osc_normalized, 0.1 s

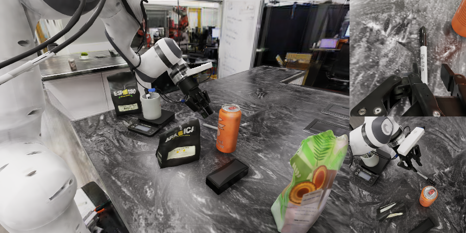R 575 -41 62, 5 -67 -74, -100 -7 0, 33. Camera 18 -372 382, 65 60 -46, 67 -74 -3

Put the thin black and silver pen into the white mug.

[0.004, -0.020, -0.048, 0.000, 0.000, 0.000, 0.22]
